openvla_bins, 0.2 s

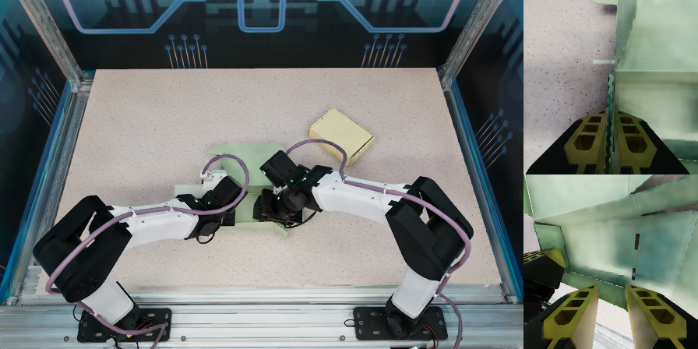R 12 103 987, -41 36 84, 91 22 35, 31. L -114 82 1019, -1 -8 100, 100 1 2, 6. Camera 951, 0 -50 -86

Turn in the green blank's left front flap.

131 120 125 128 129 128 82 128 128 128 128 128 128 12
